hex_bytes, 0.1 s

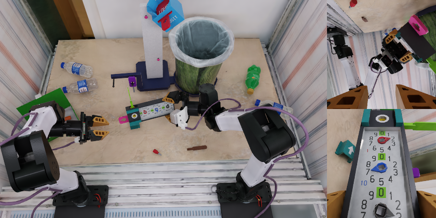R 7 832 478, -94 28 21, -14 -86 50, 68. L -212 792 368, 94 32 14, -10 -14 99, 24. Camera 967, 0 87 49, 100 1 0

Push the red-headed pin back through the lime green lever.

7B37D878F8607D190FB608177EB84C8367B892ABDD
